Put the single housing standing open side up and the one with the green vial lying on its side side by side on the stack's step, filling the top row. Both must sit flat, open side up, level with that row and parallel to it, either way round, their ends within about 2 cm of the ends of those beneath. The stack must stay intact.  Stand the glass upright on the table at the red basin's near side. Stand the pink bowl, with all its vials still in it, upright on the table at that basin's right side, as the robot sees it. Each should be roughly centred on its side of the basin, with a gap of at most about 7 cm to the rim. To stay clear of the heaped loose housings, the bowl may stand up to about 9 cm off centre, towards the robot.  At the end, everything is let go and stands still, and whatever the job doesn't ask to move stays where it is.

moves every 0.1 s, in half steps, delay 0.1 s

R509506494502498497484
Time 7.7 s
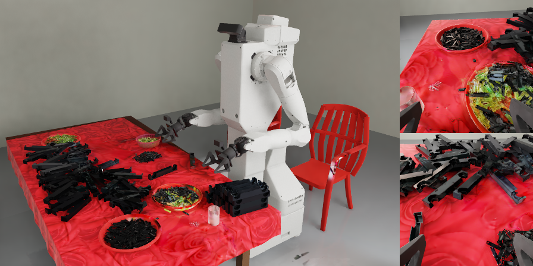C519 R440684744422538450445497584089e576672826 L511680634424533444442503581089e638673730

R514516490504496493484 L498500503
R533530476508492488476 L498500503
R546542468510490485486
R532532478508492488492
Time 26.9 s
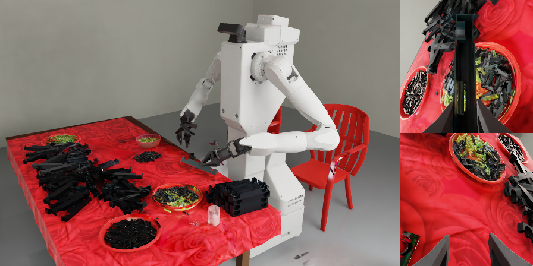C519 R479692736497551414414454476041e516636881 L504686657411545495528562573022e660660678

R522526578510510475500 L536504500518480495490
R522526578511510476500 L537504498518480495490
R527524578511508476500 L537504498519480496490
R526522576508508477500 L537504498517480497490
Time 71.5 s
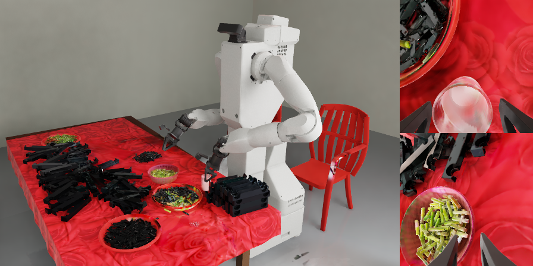C519 R448695727441567455472534590023e553677830 L510711672459591506514500599067e620623615

L526428491
L538422487
L549430487
L551442486
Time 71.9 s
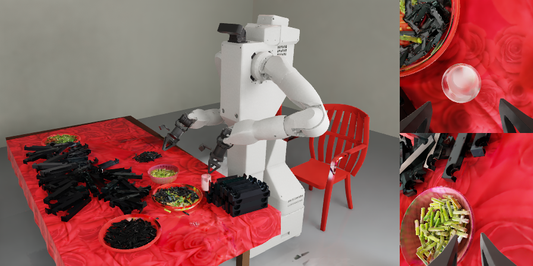C519 R448695727441567455472534590023e553677830 L516697671458591506515500599067e626617613

L539462488
L528474490
L515488496
L504496498
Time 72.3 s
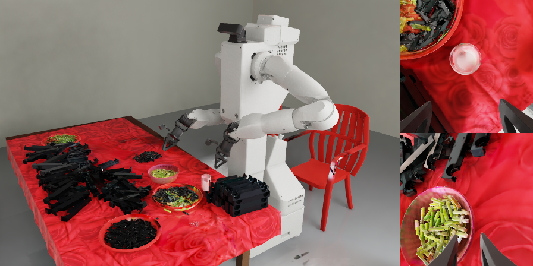C519 R448695727441567455472534590023e553677830 L522692669458591505514501599067e633611612

hold
hold
hold
hold
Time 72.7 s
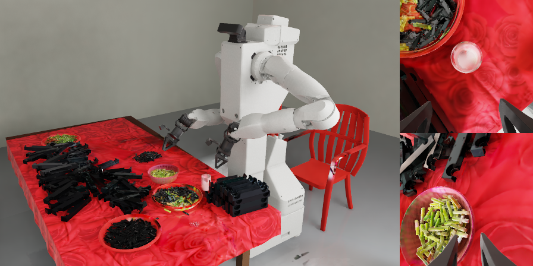C519 R448695727441567455472534590023e553677830 L522692669458591505514501599067e634610612

hold
hold
hold
hold
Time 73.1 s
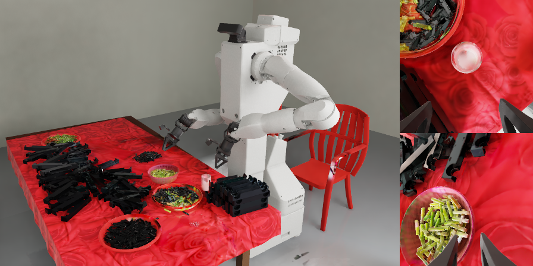C519 R448695727441567455472534590023e553677830 L522692669458591505514501599067e634610612

hold
hold
hold
hold
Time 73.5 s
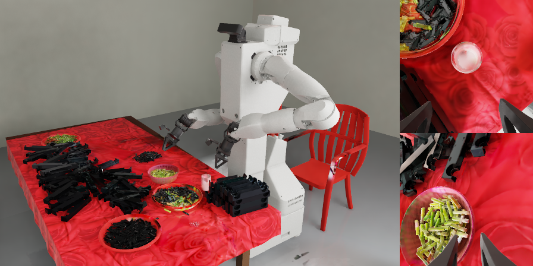C519 R448695727441567455472534590023e553677830 L522692669458591505514501599067e634610612

done
